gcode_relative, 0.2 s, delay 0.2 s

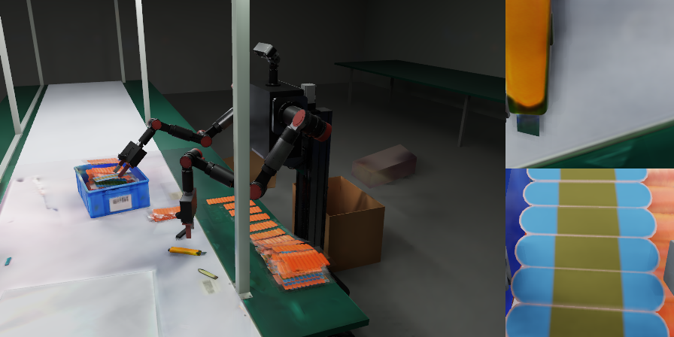R 726 -278 177, 70 14 -70, 21 -98 1, 63. L 506 239 79, 1 0 -100, -38 -93 0, 70. Base. Head 0 48. Camera 846 1812 925, -34 -88 -34, -93 36 0

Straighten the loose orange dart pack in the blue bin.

T1 G91 G1 X-12.8 Y-20.2 Z-1.0 A0.0 B0.3 C-2.1 S21.5
T2 G91 G1 X-38.5 Y-34.4 Z5.2 A0.0 B-0.1 C5.1 S70.0
